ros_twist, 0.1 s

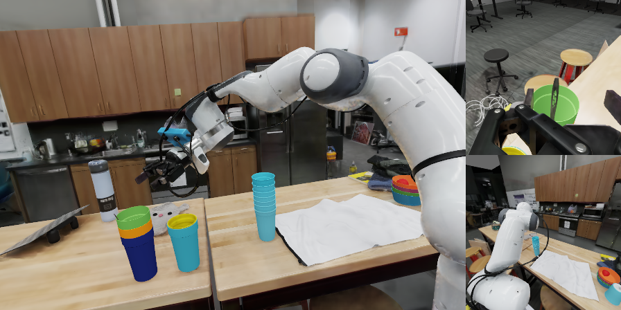R 485 548 266, -52 80 -31, 84 54 -1, 88. Camera -215 454 491, 94 -24 -24, -27 -96 -9

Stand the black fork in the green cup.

twist: {linear: {x: 0.003, y: -0.003, z: 0.003}, angular: {x: 0.00, y: 0.00, z: 0.00}}
gripper: {position: 0.088}
